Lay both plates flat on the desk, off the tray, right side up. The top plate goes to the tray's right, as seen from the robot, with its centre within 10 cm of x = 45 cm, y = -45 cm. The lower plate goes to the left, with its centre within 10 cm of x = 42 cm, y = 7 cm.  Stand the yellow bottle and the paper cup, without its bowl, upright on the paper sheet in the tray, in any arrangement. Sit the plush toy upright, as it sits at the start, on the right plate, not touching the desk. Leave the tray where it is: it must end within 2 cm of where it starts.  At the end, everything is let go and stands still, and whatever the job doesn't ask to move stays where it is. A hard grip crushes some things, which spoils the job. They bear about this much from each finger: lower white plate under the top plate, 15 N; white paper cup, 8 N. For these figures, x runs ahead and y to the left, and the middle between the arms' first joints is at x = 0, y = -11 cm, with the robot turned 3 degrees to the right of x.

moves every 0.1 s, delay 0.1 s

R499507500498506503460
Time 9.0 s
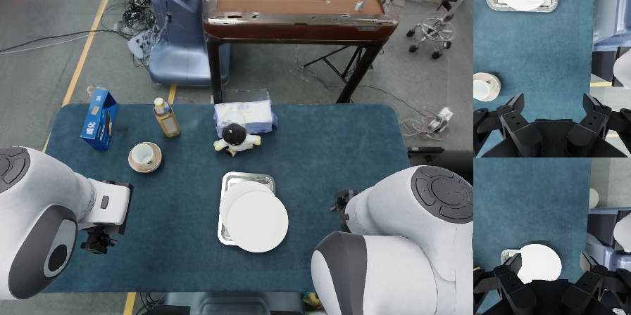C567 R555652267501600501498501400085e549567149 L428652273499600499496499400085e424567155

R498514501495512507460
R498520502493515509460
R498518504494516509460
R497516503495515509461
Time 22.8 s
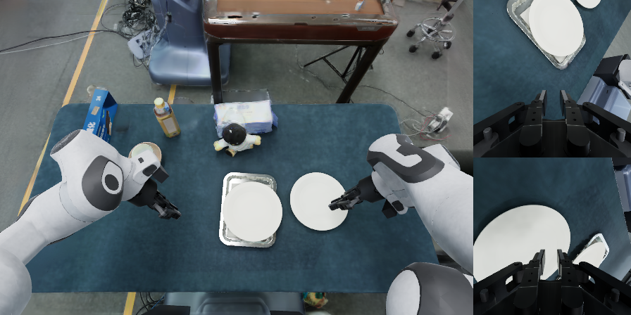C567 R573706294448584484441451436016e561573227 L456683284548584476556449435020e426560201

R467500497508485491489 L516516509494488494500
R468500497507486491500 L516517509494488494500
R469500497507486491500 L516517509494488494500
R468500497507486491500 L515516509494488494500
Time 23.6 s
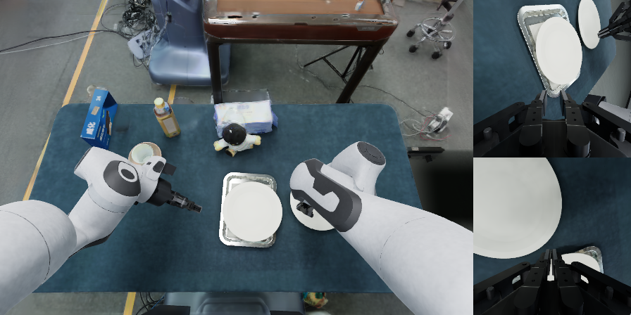C567 R546706293479597487469480407004e550565215 L469696290570569483563429468020e427565220

R472504498507486492500 L515516509494488494500
R486504498504493495492 L509510506496493497500
R491506499504493496486 L508509506497494497500
R491509500505490495489 L509508506496492497500
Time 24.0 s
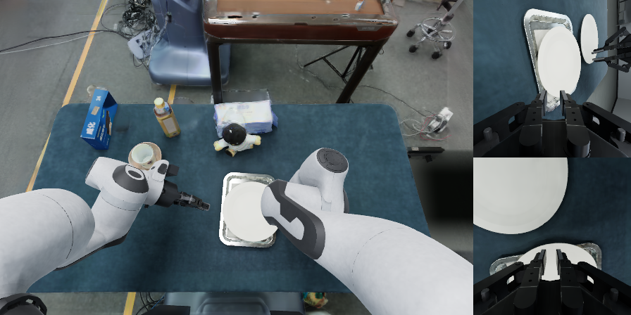C567 R537707292488599491482489402012e547565213 L473701293576564487561424480020e428568226

R486512499506491494500 L511512505496492496500
R489512499504494495500 L508511504497494497500
R497509501503495497500 L505505506498496498500
R499507502502496498500 L503504503499497499500
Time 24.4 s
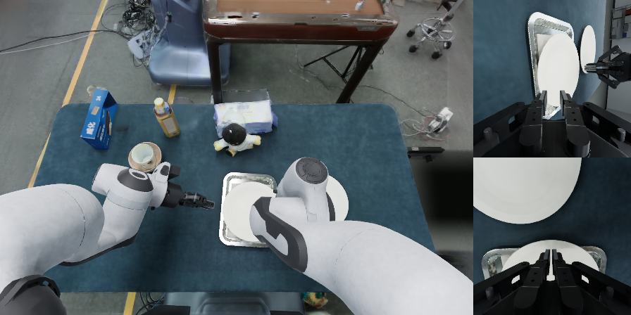C567 R533712292496600496494496400005e544566215 L476704294580560492559420491020e429570230

R497507501502496498495 L504504503499497498500
R496507500502497498514 L504505502499497498500
R497507500502497498500 L503505502498497499500
R497507500502497498500 L503504503498497499500
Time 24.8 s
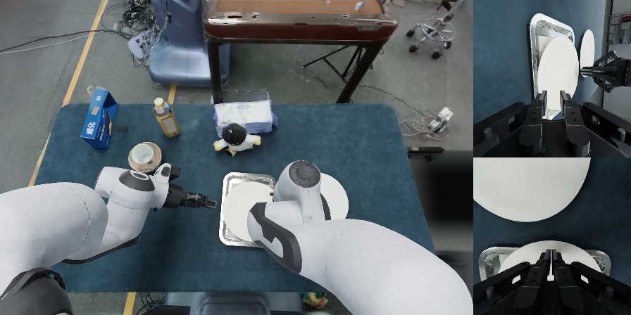C567 R532715293499600498499498400012e543567217 L478706295581558494558419495020e429571232

R498504500502498499492 L503502503
R499501500501499499486 L502502502
R501500499501500500489 L500501502
hold
